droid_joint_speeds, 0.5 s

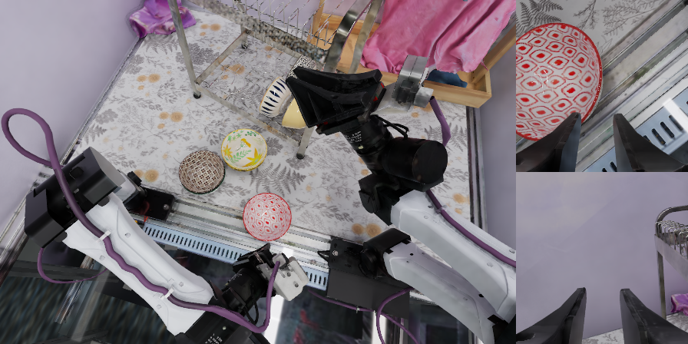R joints 41 53 22 69 -21 26, 169 -47 386, 30 76 58, 95 -28 -13, 24. L joints -119 115 82 -60 -62 -71, -50 -68 112, 81 -42 -41, -56 -76 -33, 23. Camera -135 -64 705, 39 11 -91, 26 -96 0

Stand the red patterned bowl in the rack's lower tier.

[0.00, 0.00, 0.00, 0.00, 0.00, 0.00, 0.74, 0.03, 0.01, -0.01, 0.10, 0.00, 0.08, 0.74]
